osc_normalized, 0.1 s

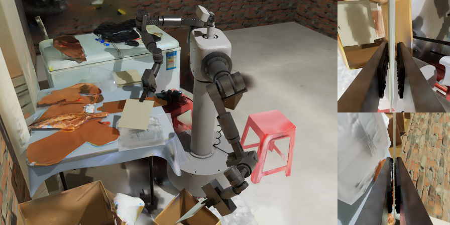R 413 155 142, 38 84 -38, 16 34 93, 1. L 129 673 -166, 37 -43 -83, 52 -65 56, 8. Camera 408 1623 1056, -8 -82 -56, -99 10 0

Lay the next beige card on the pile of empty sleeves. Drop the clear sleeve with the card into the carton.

[-0.023, 0.040, -0.031, -0.004, -0.008, 0.053, 1.00, 0.005, -0.002, 0.008, 0.000, 0.000, 0.000, 1.00]
